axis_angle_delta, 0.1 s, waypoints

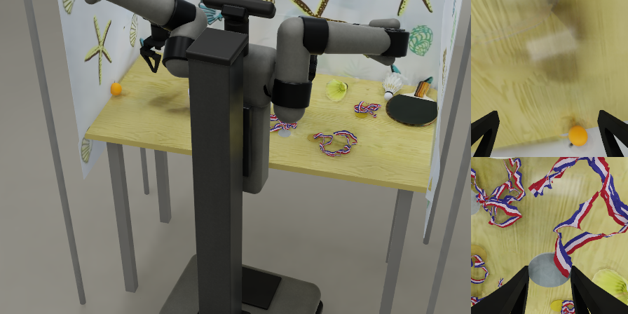R 394 -82 105, 0 0 -100, 98 20 0, 37. L 319 353 134, 0 0 -100, -98 18 0, 89. Base. Camera -1504 -576 1332, 74 28 -61, 35 -94 0

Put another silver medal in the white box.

right position: -2.9 11.1 1.1; rotation: 0.03 -0.01 1.00 25.6; gripper: 2.4
left position: 0.0 0.0 -0.1; rotation: 0.59 0.02 -0.81 0.3
base: -0.1 0.1 0.0
